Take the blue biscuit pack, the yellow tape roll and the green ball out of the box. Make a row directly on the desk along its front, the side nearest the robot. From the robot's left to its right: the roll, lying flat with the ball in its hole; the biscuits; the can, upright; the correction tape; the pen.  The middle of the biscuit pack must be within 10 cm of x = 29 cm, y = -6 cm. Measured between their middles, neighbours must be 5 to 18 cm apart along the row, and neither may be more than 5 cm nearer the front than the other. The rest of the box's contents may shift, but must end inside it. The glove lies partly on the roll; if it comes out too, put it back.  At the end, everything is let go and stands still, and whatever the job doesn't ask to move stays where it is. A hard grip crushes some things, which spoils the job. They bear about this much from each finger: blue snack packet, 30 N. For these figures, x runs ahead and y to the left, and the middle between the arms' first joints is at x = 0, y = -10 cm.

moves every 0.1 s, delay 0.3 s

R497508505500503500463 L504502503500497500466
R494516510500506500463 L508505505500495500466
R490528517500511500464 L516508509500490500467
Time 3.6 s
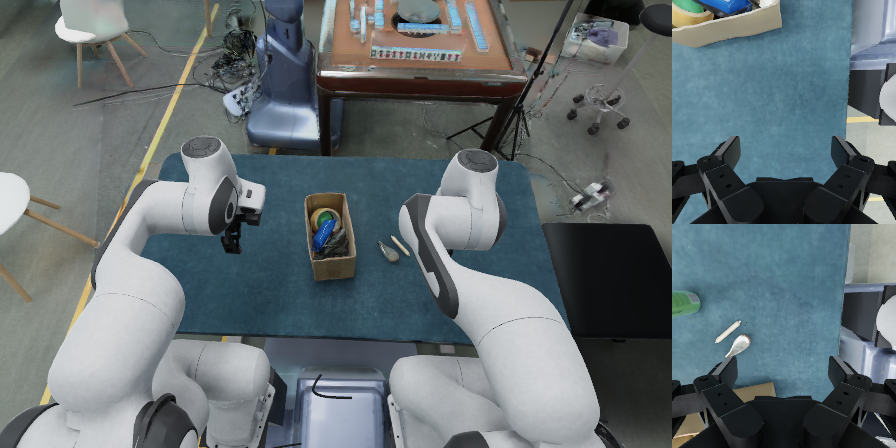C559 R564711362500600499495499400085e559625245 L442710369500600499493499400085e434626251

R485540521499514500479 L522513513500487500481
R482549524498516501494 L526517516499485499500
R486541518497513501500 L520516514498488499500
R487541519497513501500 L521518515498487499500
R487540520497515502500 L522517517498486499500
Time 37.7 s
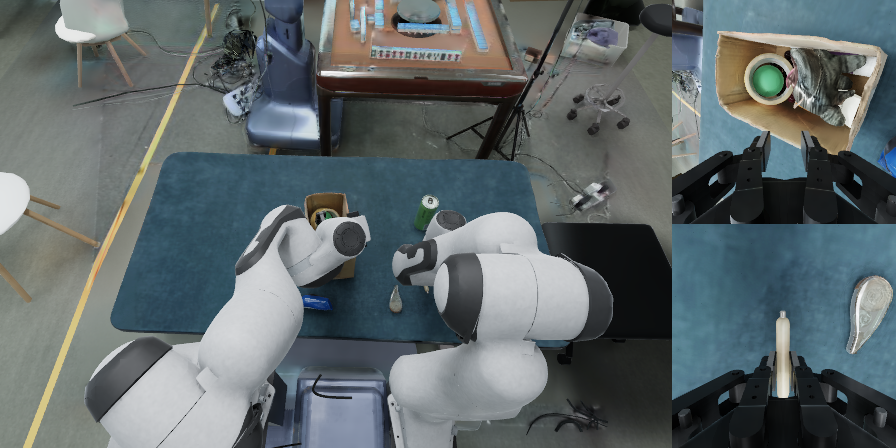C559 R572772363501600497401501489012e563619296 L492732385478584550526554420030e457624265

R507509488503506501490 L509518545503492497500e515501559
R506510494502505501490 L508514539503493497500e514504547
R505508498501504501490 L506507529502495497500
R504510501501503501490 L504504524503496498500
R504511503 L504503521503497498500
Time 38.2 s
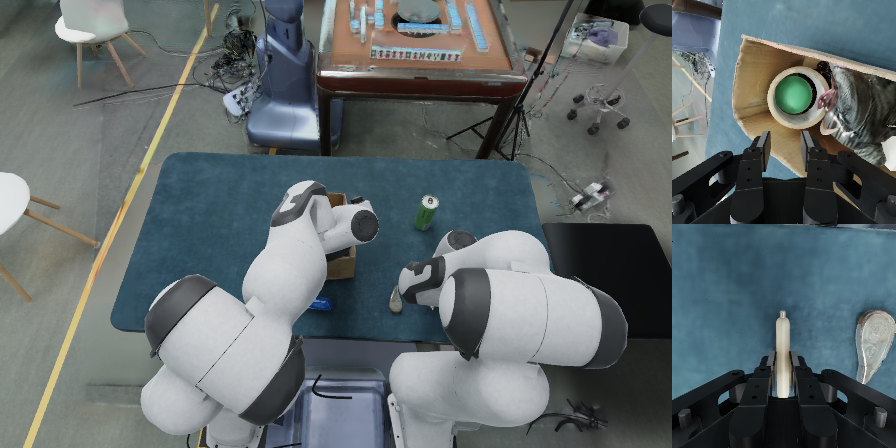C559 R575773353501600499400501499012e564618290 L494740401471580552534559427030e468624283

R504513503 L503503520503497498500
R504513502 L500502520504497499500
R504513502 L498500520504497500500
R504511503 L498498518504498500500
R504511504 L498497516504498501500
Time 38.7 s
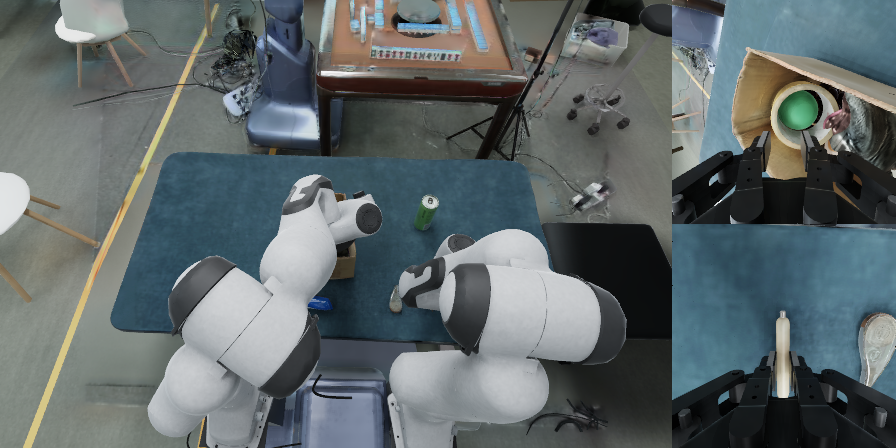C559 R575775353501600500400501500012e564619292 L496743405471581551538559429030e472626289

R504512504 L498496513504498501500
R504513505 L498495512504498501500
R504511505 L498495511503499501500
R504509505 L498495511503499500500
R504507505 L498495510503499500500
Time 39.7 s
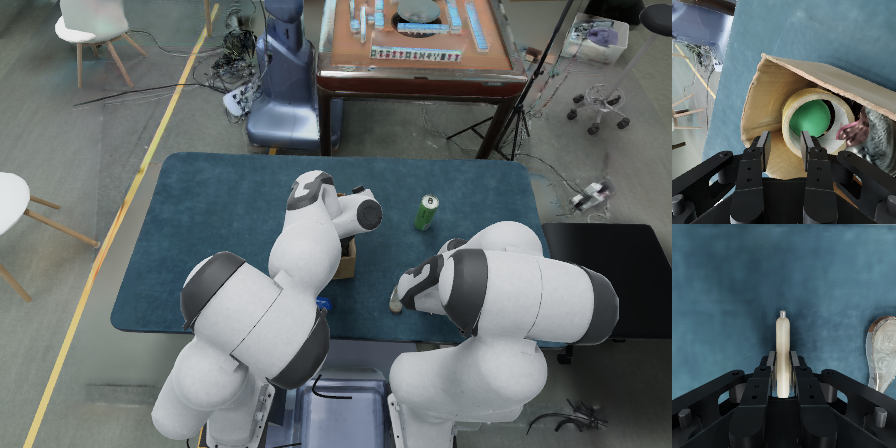C559 R576779352500600500400500502012e565620298 L495743410469579554539562432030e475627291

R500501502
hold
R498499500
R498498500
R498498500
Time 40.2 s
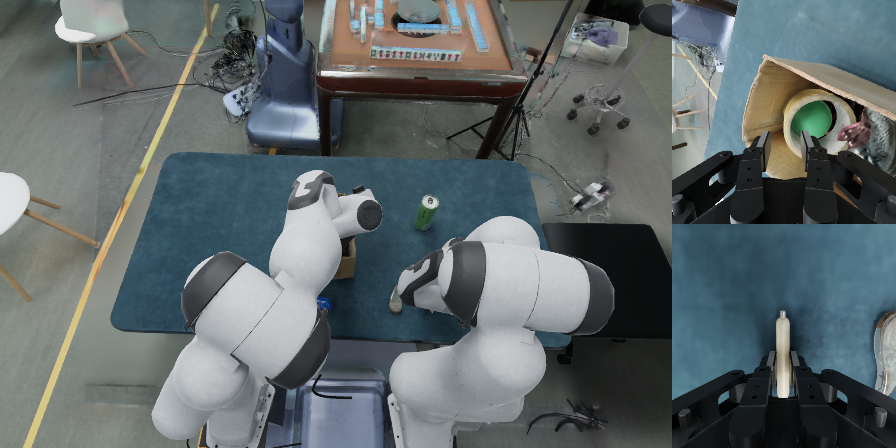C559 R577780353500600500400500502012e565621301 L496743410470578554539562432030e475627292

R499498499
R499498499
R500498499
R500498499
R500498499
R500498499
R500498499
R500498499
R500498499
R500498499
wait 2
R500499498
R499500497
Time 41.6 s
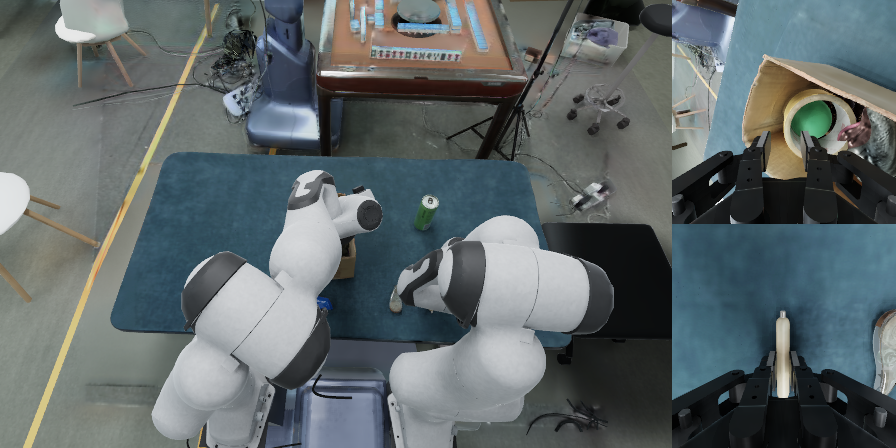C559 R577780354500600500400500502012e565621301 L496743410470578554539562432030e475627292

R499500497 L497508504
R500500498 L494515508500501501500
L492521512
L490523514
L490521514
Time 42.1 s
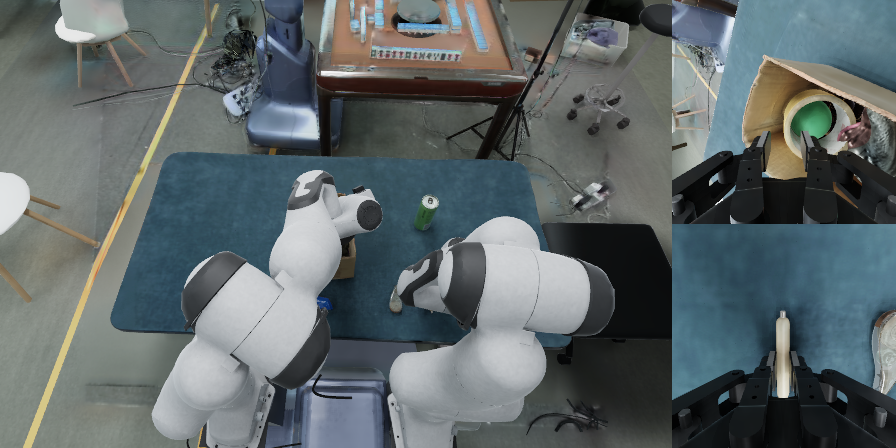C559 R576780353500600500400500502012e565620301 L496743410470579554539562432030e476628292

L493516512
L496512511
L499509511
L500508511
L500509511
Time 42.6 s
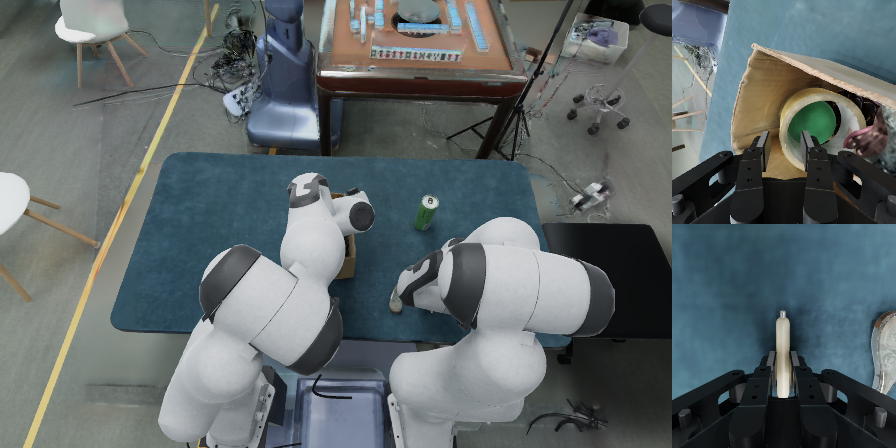C559 R576780353500600500400500502012e565620301 L492750413470579554538562431030e480631296

L499509511
L499509511
L500506509
L501504508
L502503506
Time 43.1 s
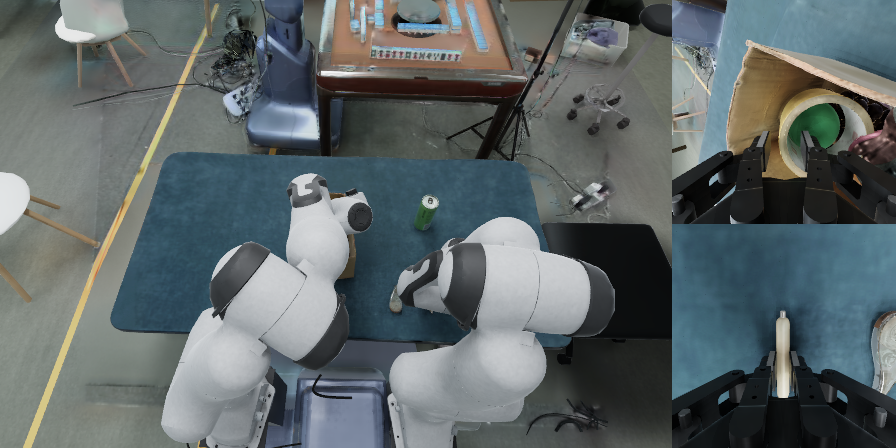C559 R576780353500600500400500502012e565620301 L491753415470579554538562431030e482633298

L503502505
L503502505
L503502505
L502502505
L501502504
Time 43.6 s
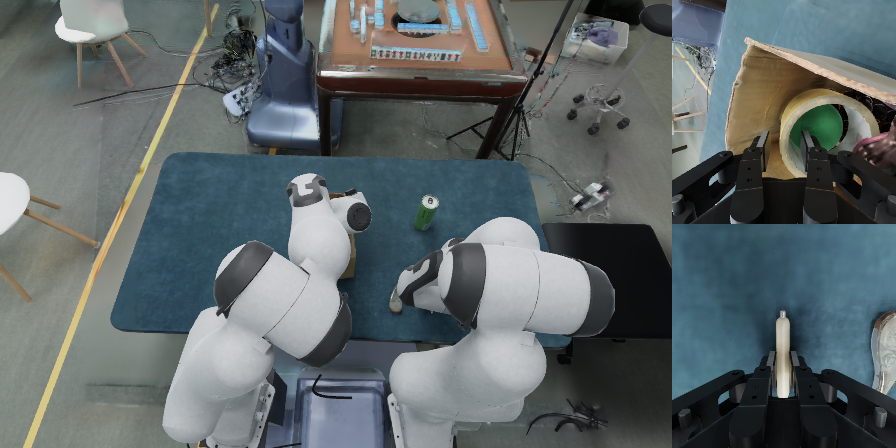C559 R576780353500600500400500502012e565620301 L491753416470578554538562431030e483634299

L499501503
hold
hold
hold
hold
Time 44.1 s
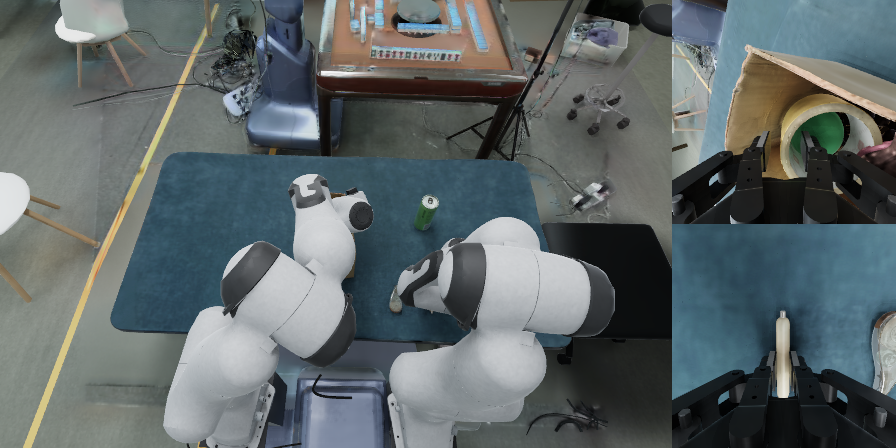C559 R577780353500600500400500502012e565620300 L491754418469578554538563432030e485635299

hold
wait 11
L500499498500500499470
L500499498500500499470
L500500498500500499471
L500500498500500499485
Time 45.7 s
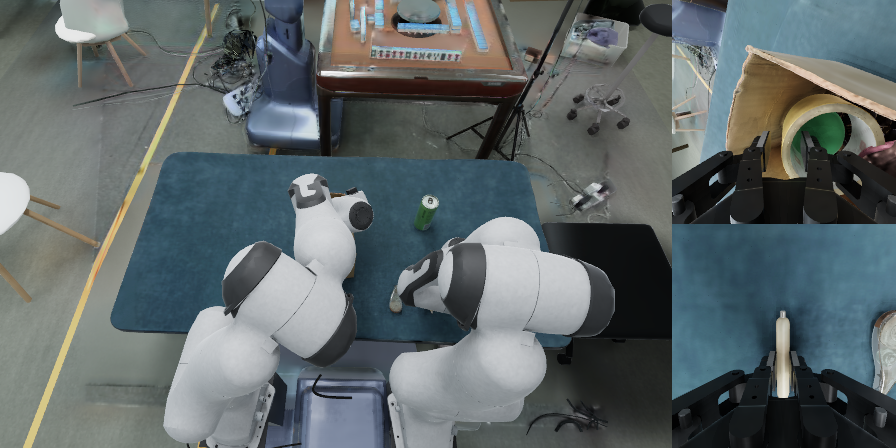C559 R577780353500600500400500502012e565620300 L491754418469578555537563432029e485635299

L500500497500500499490
L500500497500499500490
L500500498500499500490
L500500498
hold
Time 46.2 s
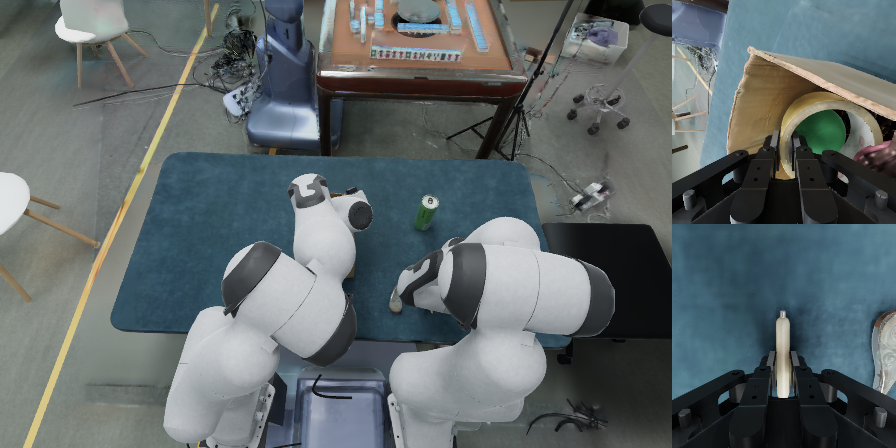C559 R577780353500600500400500502012e565620300 L491754418470578555538563432010e485635300

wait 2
L500497499497500498490
L500494499494499496490
L500490499487499493490
L500487499481500490490
L503483500478501487490
L506479499477502485490
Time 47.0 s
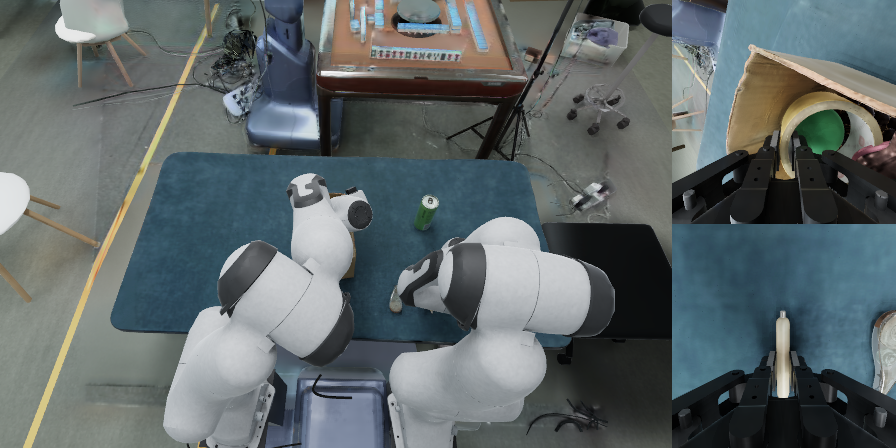C559 R577780353500600500400500502012e565620300 L491753417470580552540560431010e480633301

L508475498477502485490
L508474497478502486490
L507472500480502487490
L506470503481502489490
L504458506484502491490
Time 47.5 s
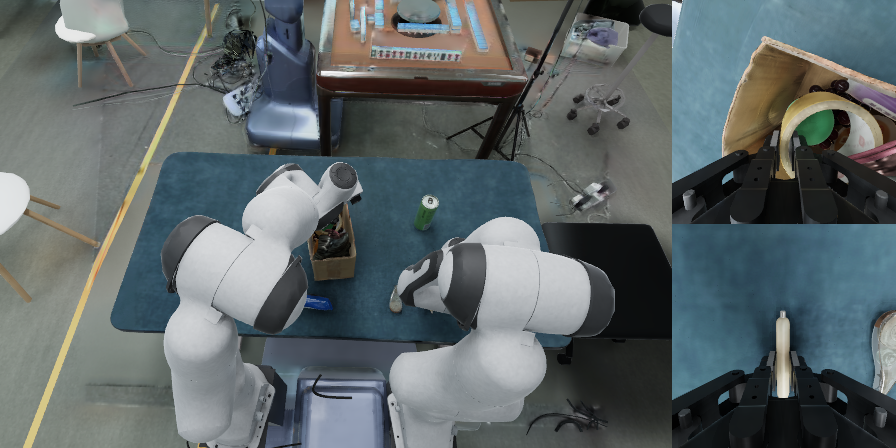C559 R577780353500600500400500502012e565620300 L491748414485596525548529417010e463625308

L503447508487502493490
L502446509491501495490
L502450509494501496490
L501467507497501498490
L499483507
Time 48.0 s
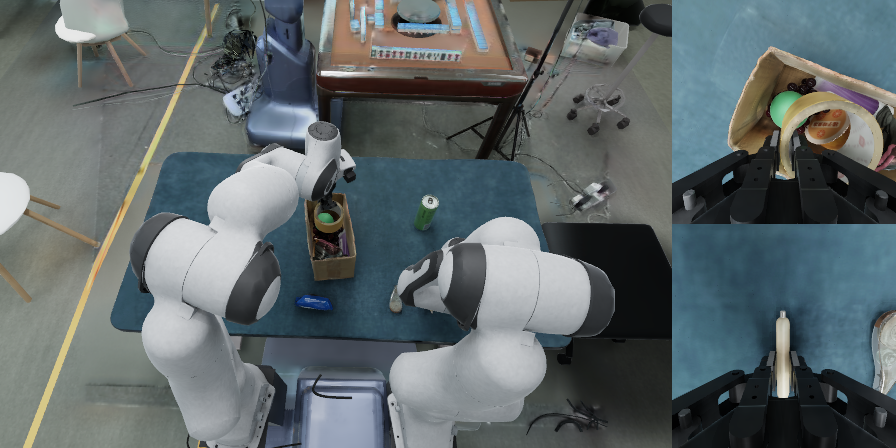C559 R577780353500600500400500502012e565620300 L492734413498600504550504413010e454623309

L498495506
L497500507
L497501507
L497501507
L498501507
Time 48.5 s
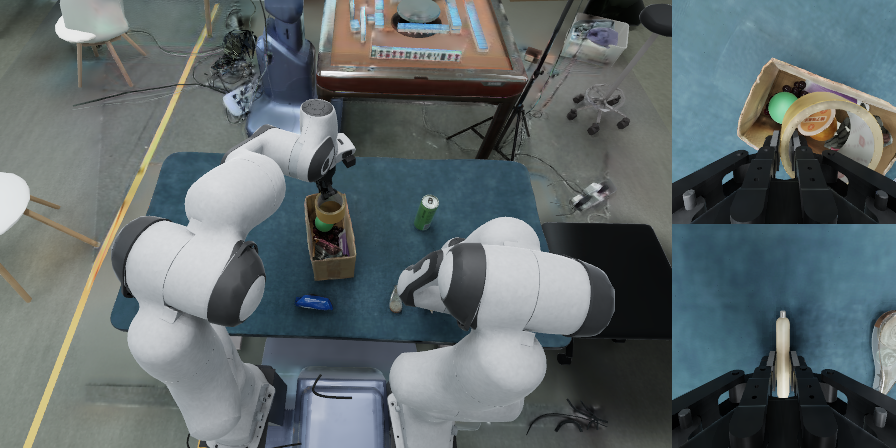C559 R577780353500600500400500502012e565620300 L493726413501600501549501413010e450621308

L499500507
L500501507
L501502505
L501502503
L501502502
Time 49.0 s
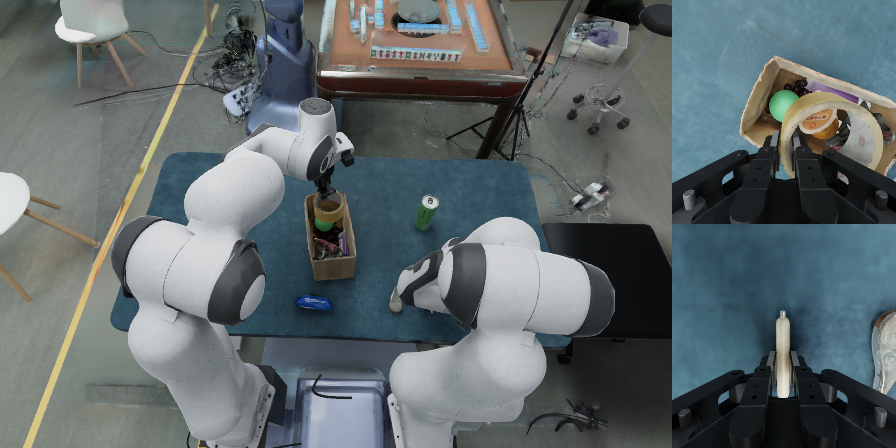C559 R577780353500600500400500502012e565620300 L492725414501600501549501413010e451622308

hold
hold
hold
L499498499
L499499498
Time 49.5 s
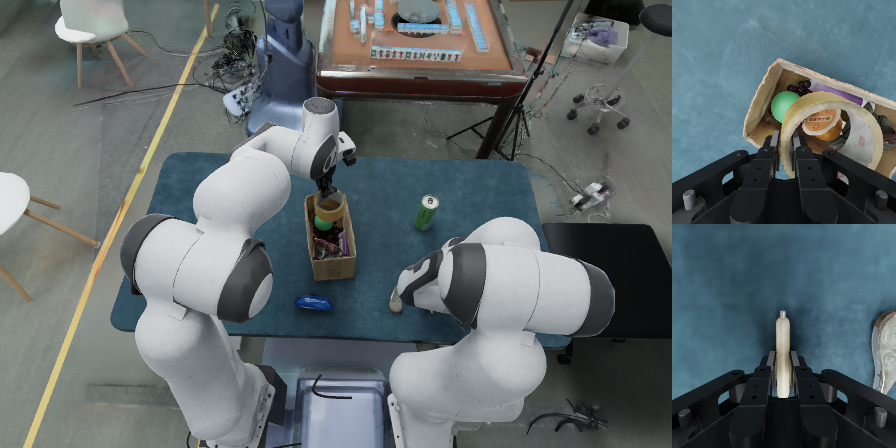C559 R577780353500600500400500502012e565620300 L493726415499600501549502413010e452622309

L500499498
L500499498
L500499498
L500499498
L500499498
L500499498
L500499498
L500499498
L494499491
L489499484
L479499472499502500490
L471500463
L468500457500502500490
L468500453
L470499451501501498490
L471500452502501498490
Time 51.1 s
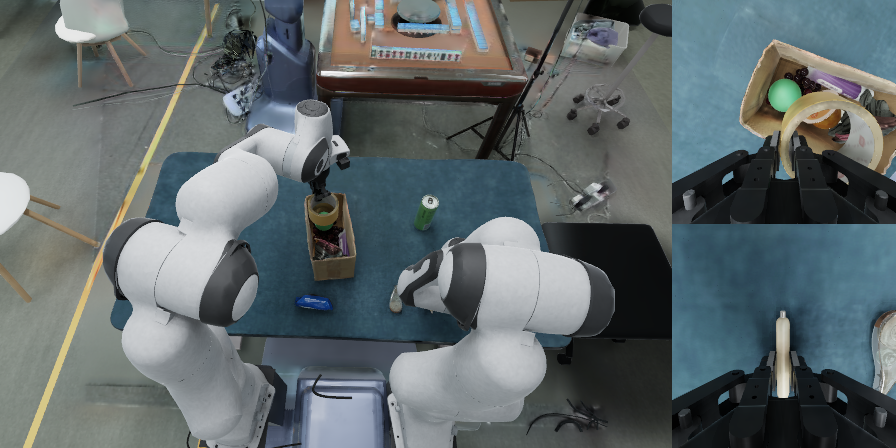C559 R577780353500600500400500502012e565620300 L486726409498600500546501411010e443621306

L478500463502501498490
L477500464
L476499464502500499490
L472500461503501500490
L478499469
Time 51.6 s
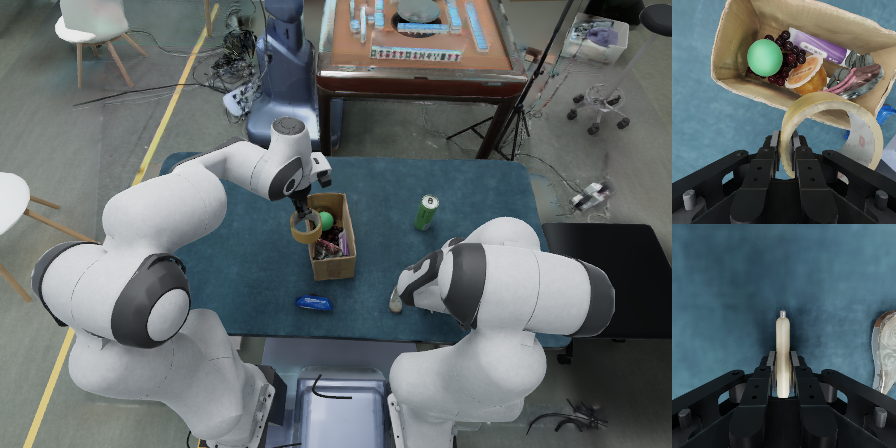C559 R577780353500600500400500502012e565620300 L475726395500600498544498410010e423619297

L477498467503500500490
L475498465
L471499461503500501490e449523459
L477499469503500500490e457520465
L477503468504500499490
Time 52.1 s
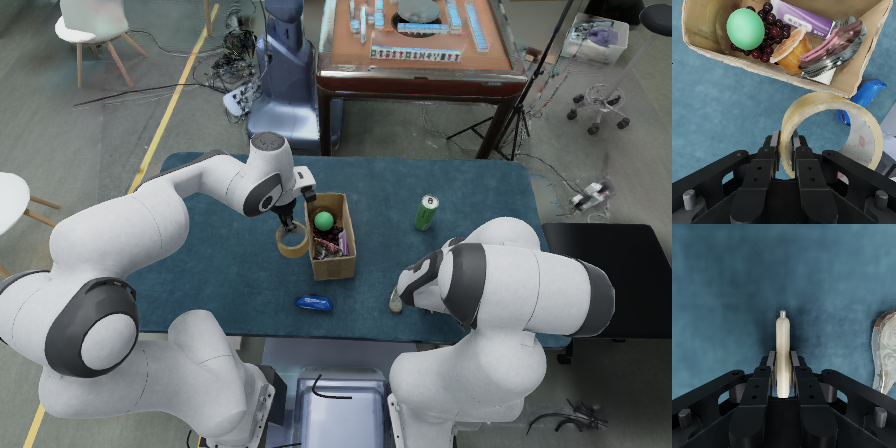C559 R577780353500600500400500502012e565620300 L466726384500600497541498409010e409622288

L476506467504500499490
L472510463504500501490
L478509471504500501490
L481517475504501500490
L483526478504501500490
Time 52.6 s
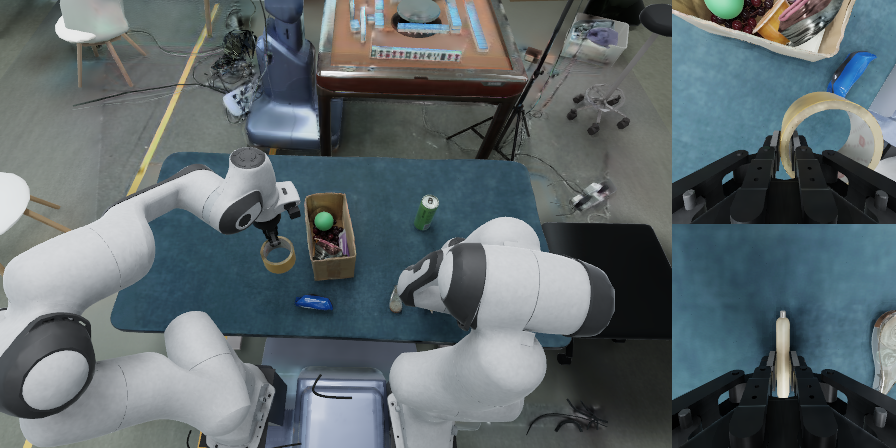C559 R577780353500600500400500502012e565620300 L457728372500600497539497408010e397628277

L482535479504502501490
L487529486504502500490e486514486
L493534492504502499490e490507498
L497538497504503499490
L500544500504503499490
